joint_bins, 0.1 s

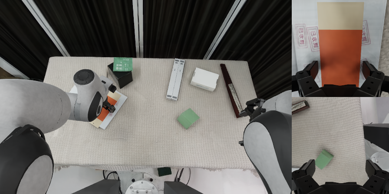R joints -6 -41 -4 -153 -3 112 47, 322 -314 323, 0 0 -100, -98 18 0, 85. L joints -5 22 0 -140 0 162 -20, 476 205 18, 0 0 -100, -50 -87 0, 74. Camera 215 -2 854, 36 0 -93, 3 -100 2

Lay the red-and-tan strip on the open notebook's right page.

128 128 128 128 128 128 128 255 128 123 128 127 128 125 128 255
